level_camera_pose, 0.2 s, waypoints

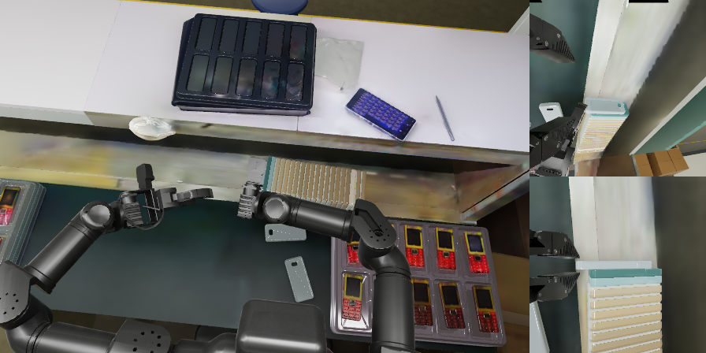R 2 1192 441, 6 94 34, 99 0 -16, 23. L -170 1108 422, 67 66 34, 71 -71 -1, 84. Camera 1245, 2 91 41, 100 -2 0
R500798360506594534599500484023 L457777356567566534571429499084

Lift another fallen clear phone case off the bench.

R499798356506594534599500485021 L458777355567567533571429499085
